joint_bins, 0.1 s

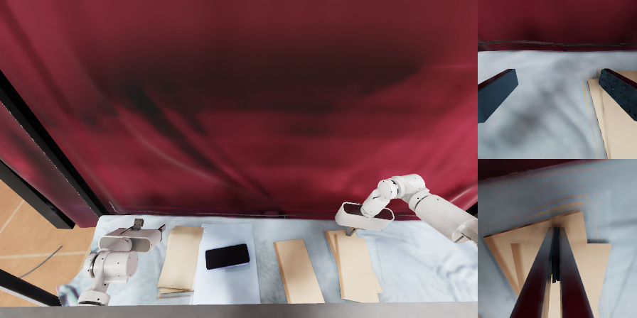R joints -47 63 40 -46 50 66 22, 491 -433 19, 9 -1 -100, -19 -98 -1, 0. L joints -81 -112 93 -97 20 43 4, 495 343 72, 70 -4 -71, -5 -100 0, 94. Torso joints 36. Base. Camera 57 -2 865, 71 0 -70, -1 -100 -1

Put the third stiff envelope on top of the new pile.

126 125 126 120 128 129 133 0 128 128 128 128 128 128 128 255 128 128 128 128
